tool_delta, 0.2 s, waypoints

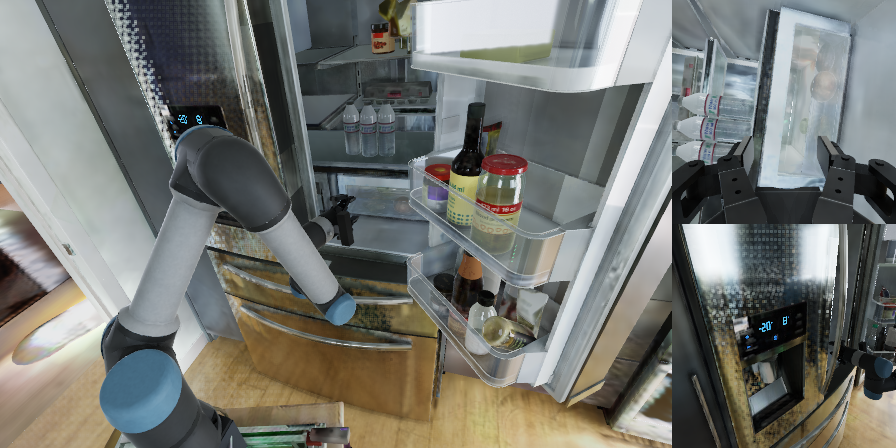R -5 524 871, 54 15 83, 6 97 -22, 54. Camera 705, -6 55 83, 99 11 0

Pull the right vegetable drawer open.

R474501569507494513501
